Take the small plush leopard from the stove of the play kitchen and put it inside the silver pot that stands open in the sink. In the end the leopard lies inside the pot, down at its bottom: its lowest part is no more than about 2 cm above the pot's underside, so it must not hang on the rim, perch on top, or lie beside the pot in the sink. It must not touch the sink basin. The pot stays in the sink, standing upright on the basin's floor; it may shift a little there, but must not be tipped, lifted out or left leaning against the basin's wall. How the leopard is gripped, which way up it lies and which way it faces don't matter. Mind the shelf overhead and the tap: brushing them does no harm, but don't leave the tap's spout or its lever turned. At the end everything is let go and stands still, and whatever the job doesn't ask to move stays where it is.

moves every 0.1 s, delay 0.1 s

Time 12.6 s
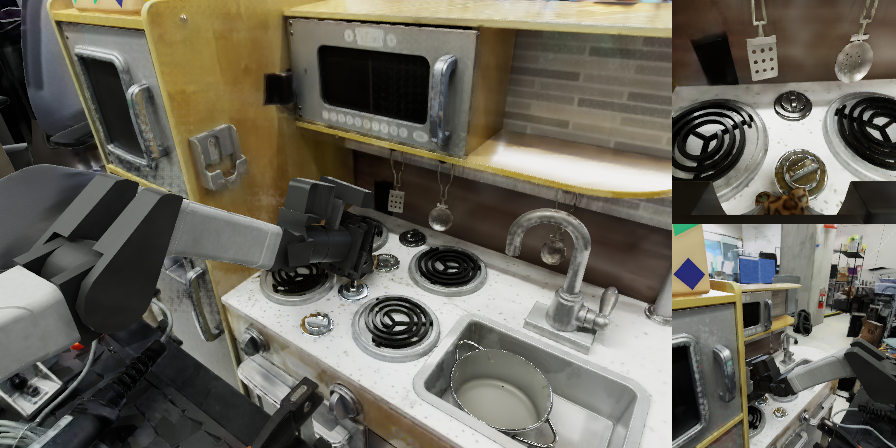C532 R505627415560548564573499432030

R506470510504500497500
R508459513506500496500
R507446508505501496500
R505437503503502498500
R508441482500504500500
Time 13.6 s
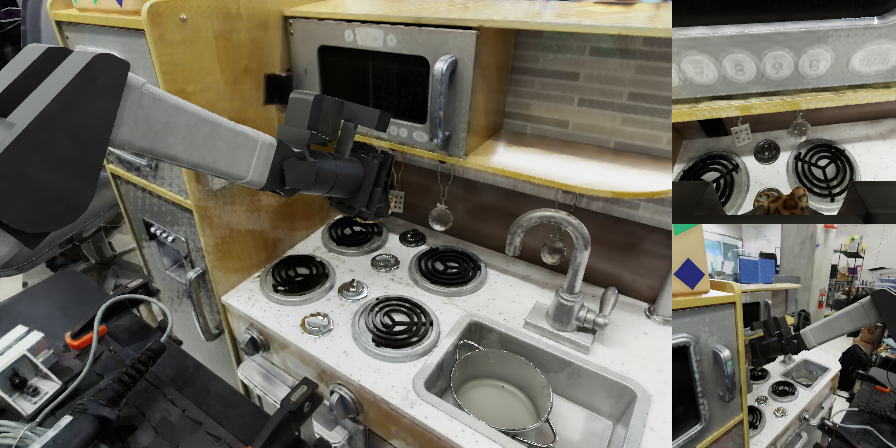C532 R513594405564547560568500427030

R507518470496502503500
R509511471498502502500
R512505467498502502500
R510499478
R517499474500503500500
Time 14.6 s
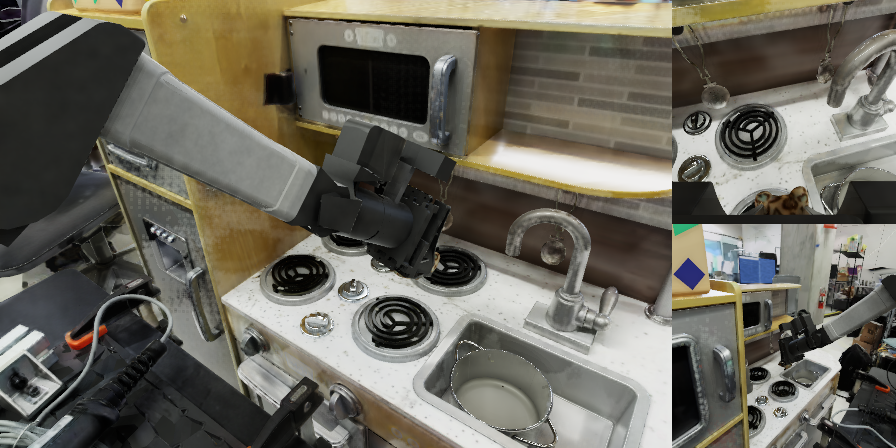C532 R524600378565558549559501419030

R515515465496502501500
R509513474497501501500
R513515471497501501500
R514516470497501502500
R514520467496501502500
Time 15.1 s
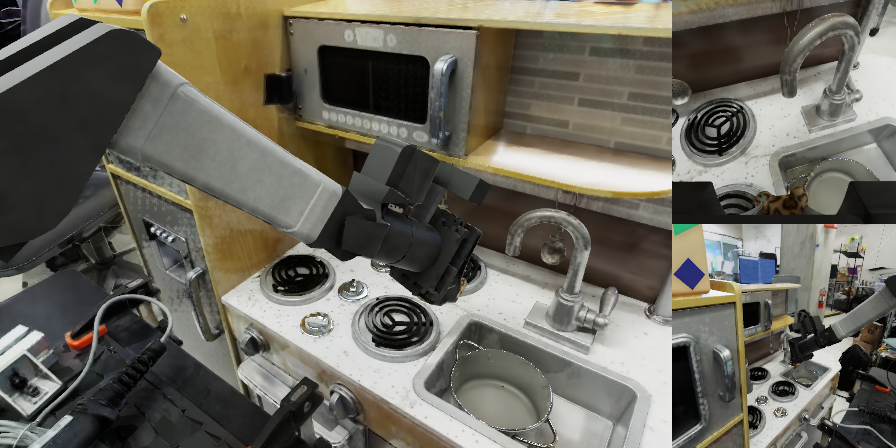C532 R531602367566560545556501417030

R509520473496501502500
R507524474495501503500
R503528477495500504500
R502531478495500504500
R501532482495499504500
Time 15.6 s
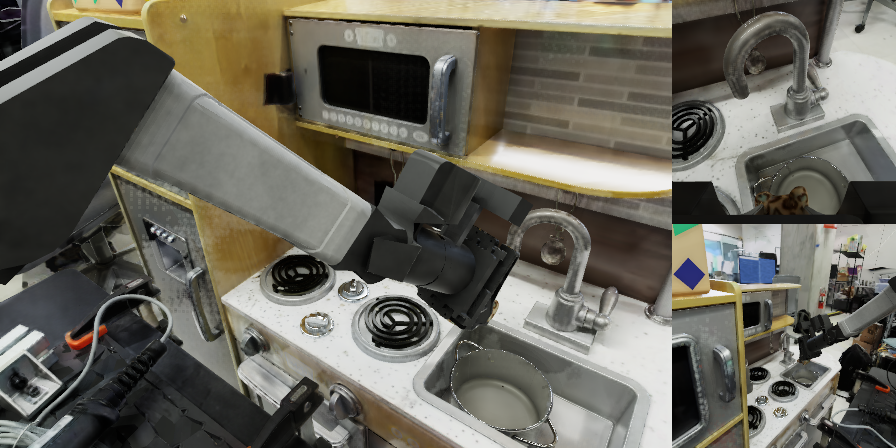C532 R537603357567561542552501415030

R500532483495500504500
R500534484495500504500
R499535487495499504500
R498536489495499504500
R497537489495499504500
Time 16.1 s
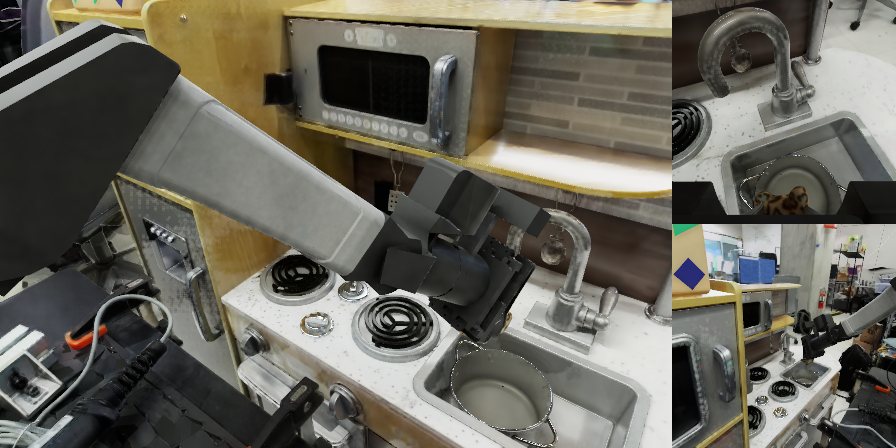C532 R540603353568562540551500414030

R497538488495499505500
R497538488495500505500
R496536490495500504500
R495534491496499504500
R494533493496499504500
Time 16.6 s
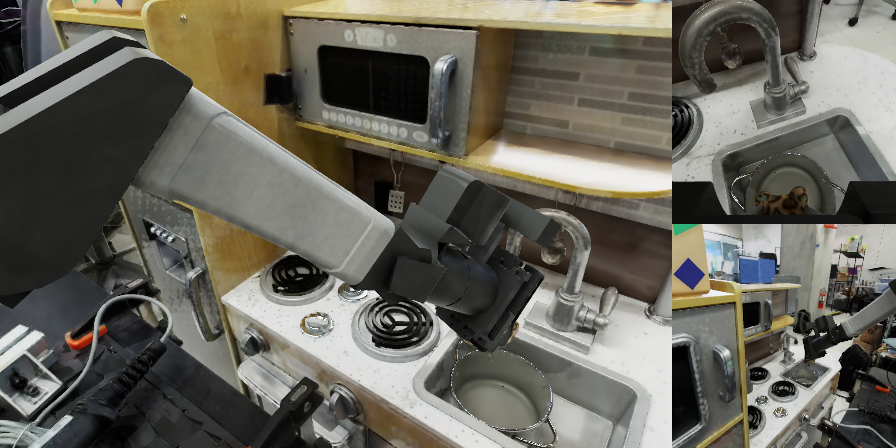C532 R541605351567563539550500414030

R493532494496499504500
R493532494496499503500
R494532494496499503500
R494529495496499503500
R496520496497499502500
R500506499
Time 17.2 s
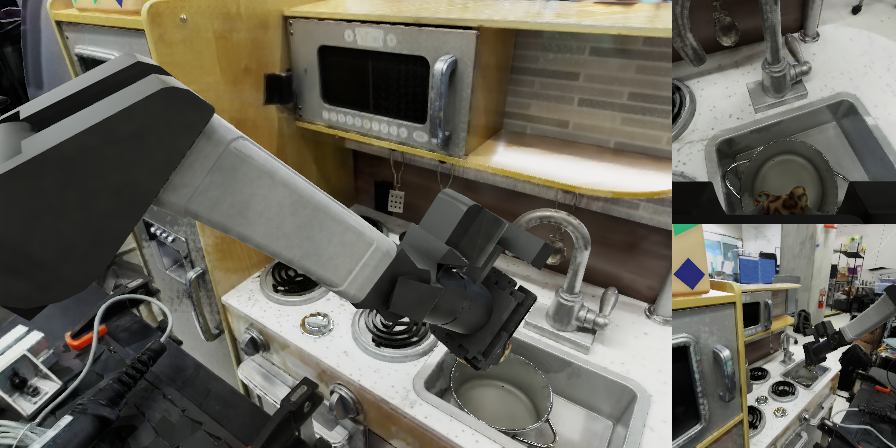C532 R539613349564567537551499414030

R504495501
R504492502
R504492502
R503494501
R502494501
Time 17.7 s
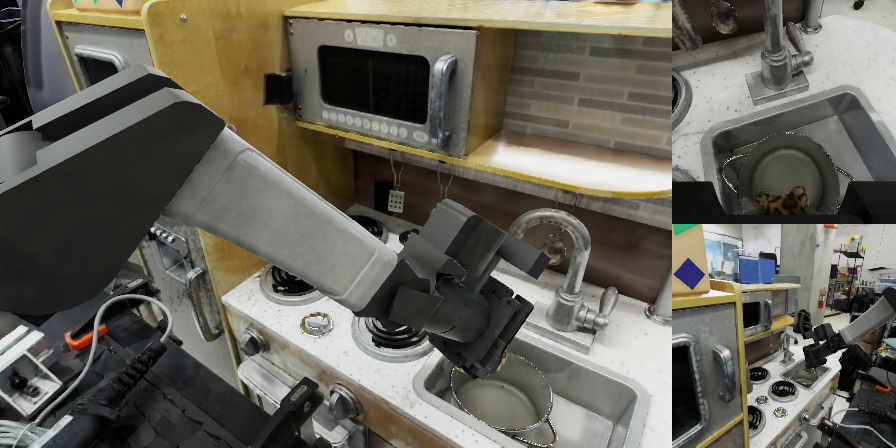C532 R539615349564568537552498414030

R502495501
R502495501
R502495501
R502495501
R502495501
R501495501
R501495501
R501496501
R501496501
R501496501
R501496501
R508503503
R514510505501501499500
R521523508
R518548505500501502500
R502564497497501507500
R491578492495501511500
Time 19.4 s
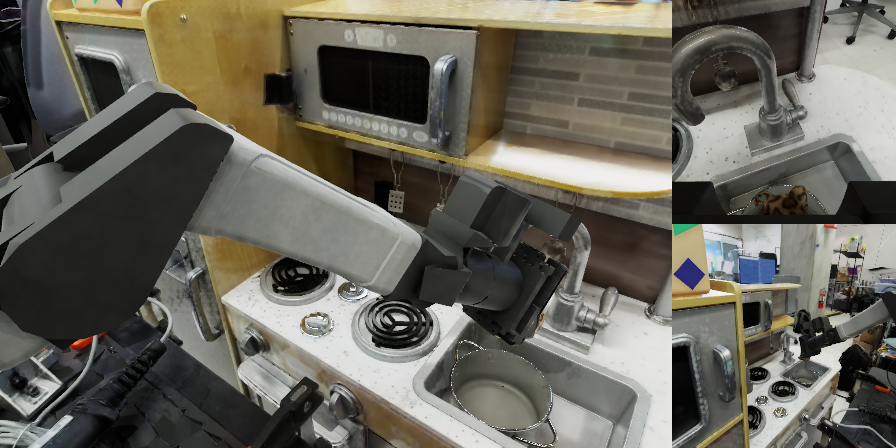C532 R551608355571557541551498414030

R489573492495500510500
R495561497497500508500
R494549496497500507500
R492546496497500507500
R489546494497500507500
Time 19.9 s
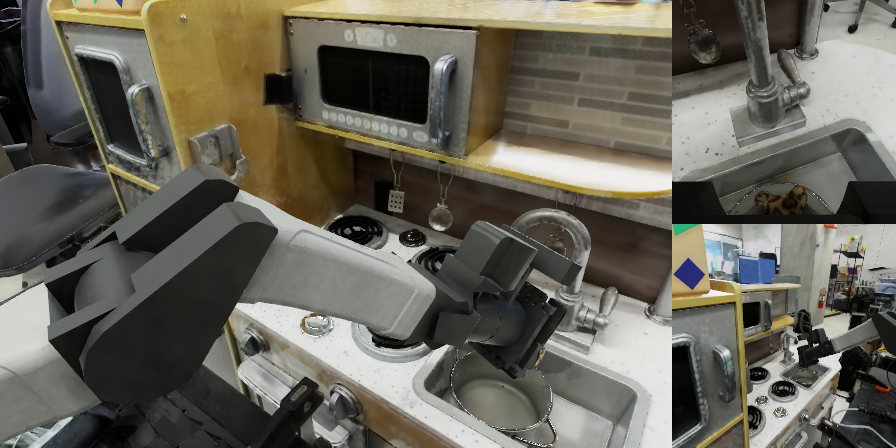C532 R554621355570559540550498414030

R487549494497500508500
R485552492496500509500
R484553491496500509500
R483548491496500509500
R483547491496500509500
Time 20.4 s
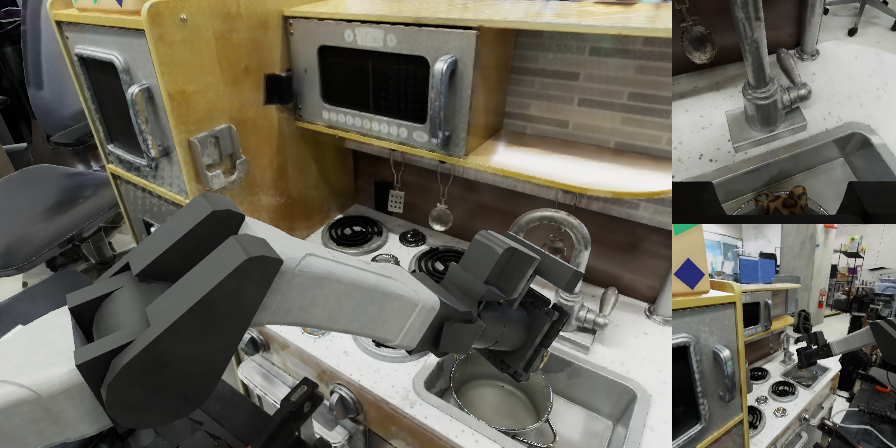C532 R556624356571558540550498414030

R484546492496500509500
R484545492497500508500
R482545491496500509500
R481545490496500509500
R481544490496500509500
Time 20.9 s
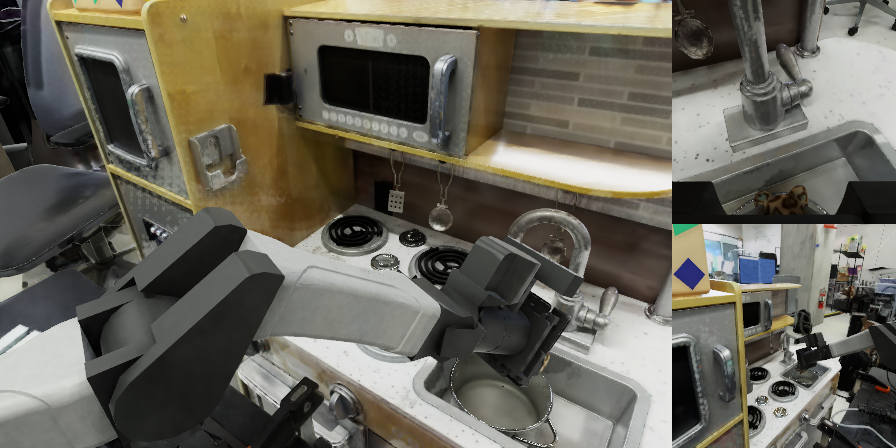C532 R556626356571557540550498414030

R481542490496500509500
R482541491496500509500
R482541491496500509500
R483538491496500508500
R486529492497500507500
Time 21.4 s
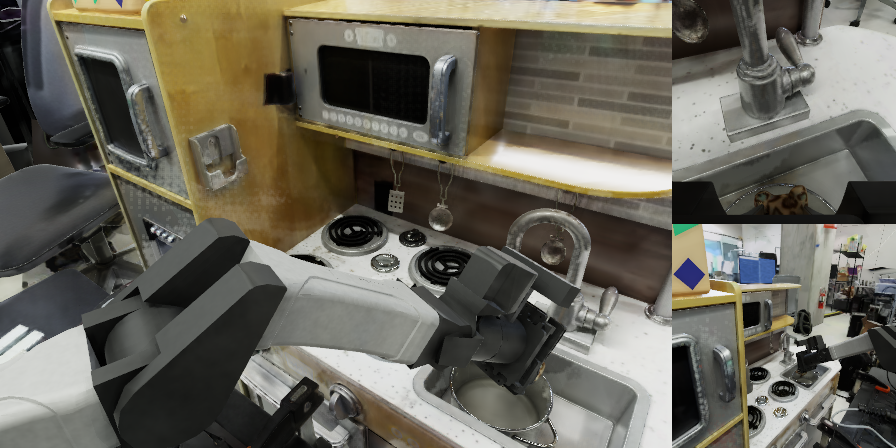C532 R554631355569560539550498414030

R492513496499500504500
hold
R503494502
R503494502
R503494502
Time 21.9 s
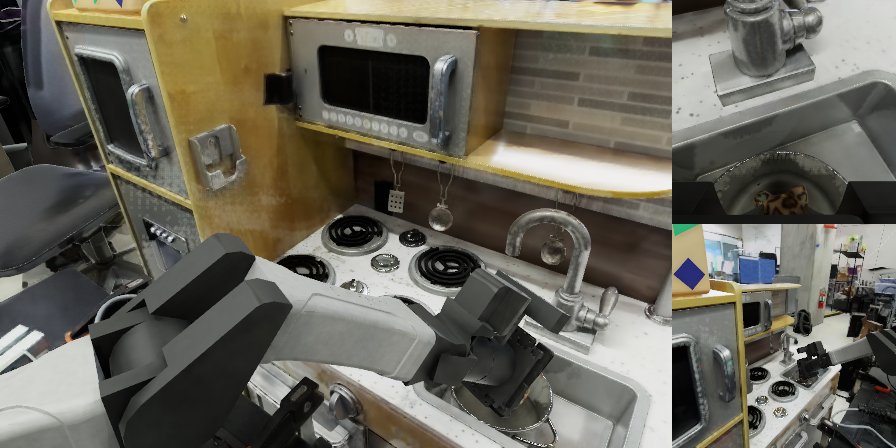C532 R551638353565566538550499414030

R503494502
R503494502
R504493502
R504493502
R504492502
R504493502
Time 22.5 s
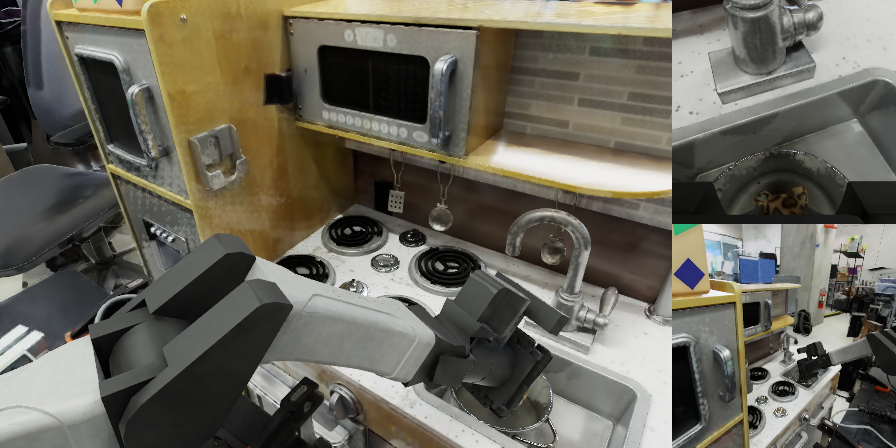C532 R551639353565566538550500414030

R503493502
R503493502
R503493502
R503493502
R503493502
R503494502
R503494501500500498521
R503494502500500499521
R502495501500500499514
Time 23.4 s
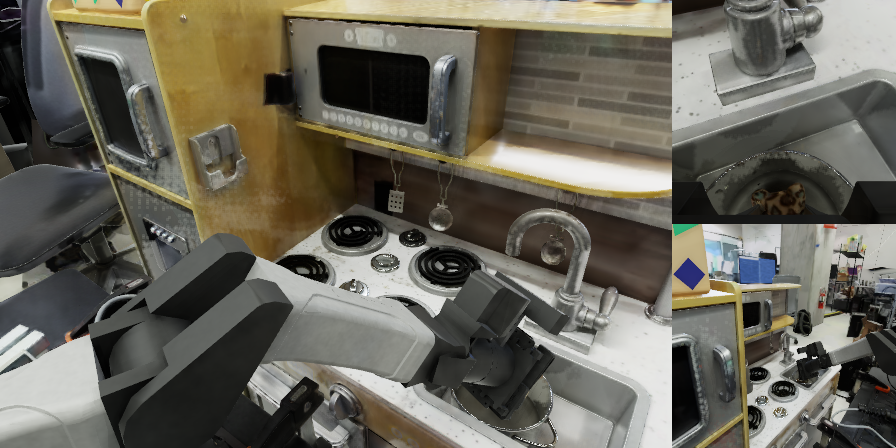C532 R551638353566565538550500414045

R501498500
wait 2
R499502500
R502496501500500499500
R504489503501500498500
R508478505502500497500
R512468508503500495500
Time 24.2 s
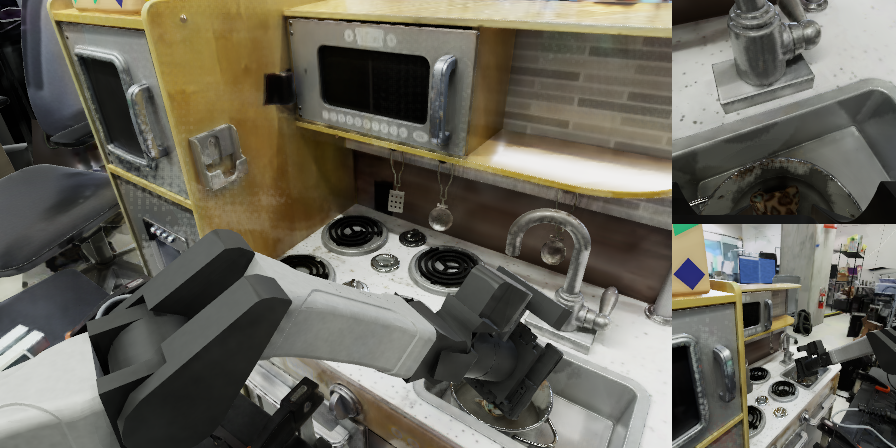C532 R552636354566564539550500414051

R507456505502500496500
R501449501502500497500
R486446492
R477444488
R468453482
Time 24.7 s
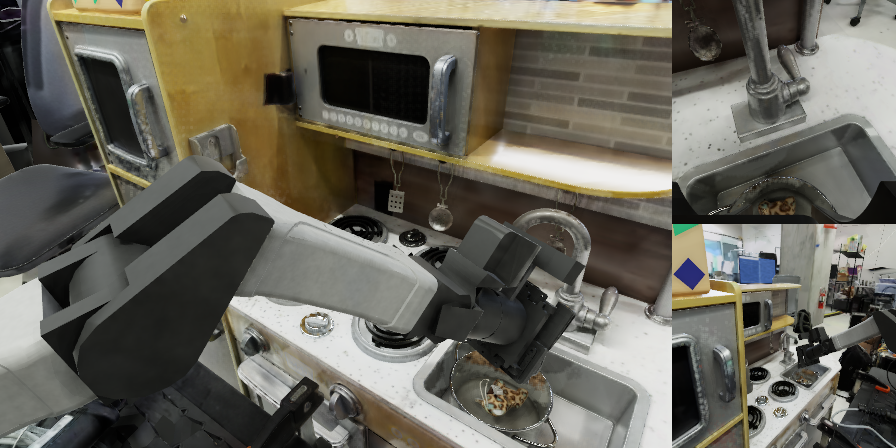C532 R551618353568562539550500414051

R466461480
R474479485
R482493490
R490502495
R489508494
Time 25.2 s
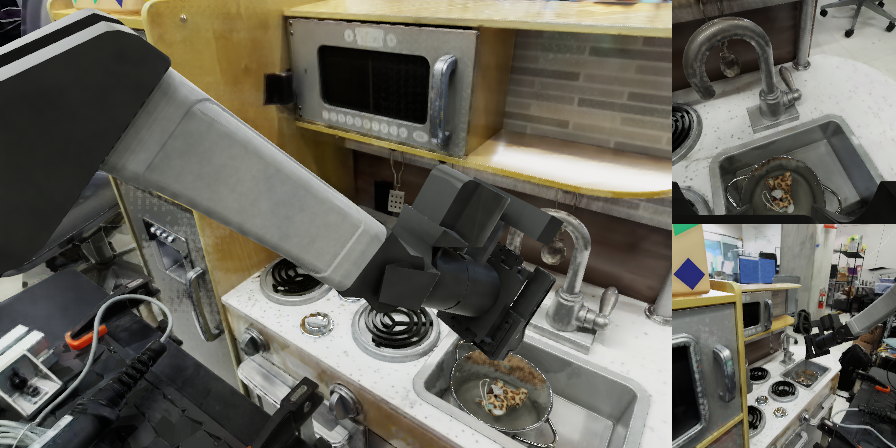C532 R541602348570559541550500414051

R489507494
R489503494
R491500495
R494499497
R497501498
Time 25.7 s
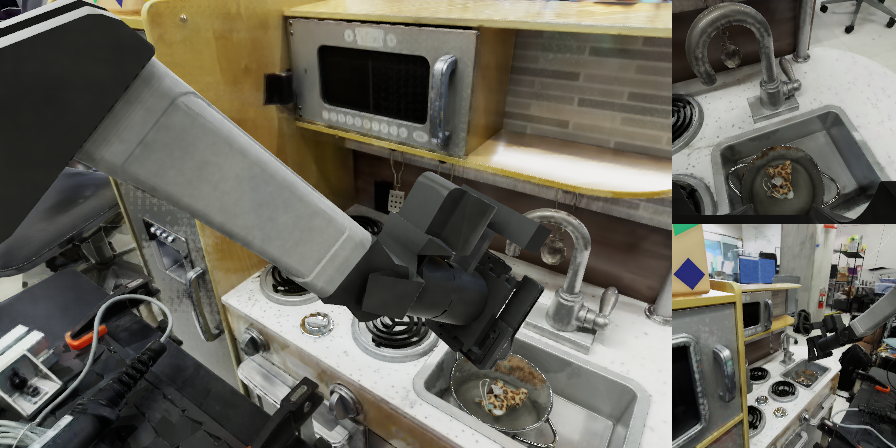C532 R538602346569560540550500414051

R497504498
R496507498
R495508497
R496507498
R497505499
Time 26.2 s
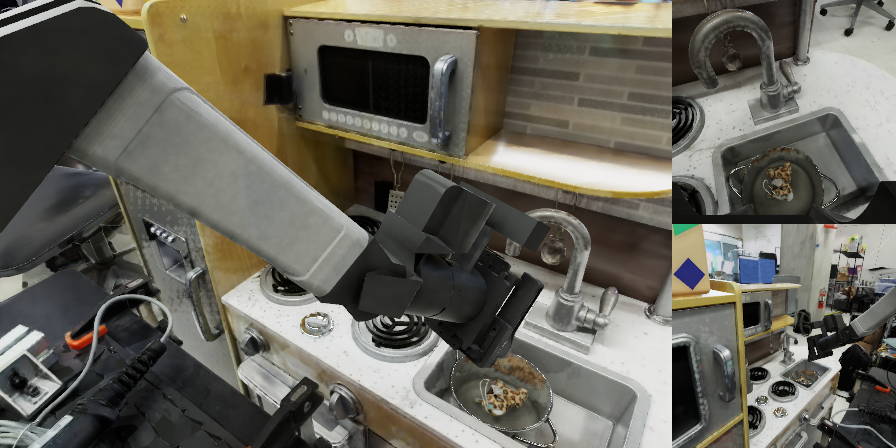C532 R537602345570559540550500414051

R499502500
R499502500
R499502500
R499502500
R499502500
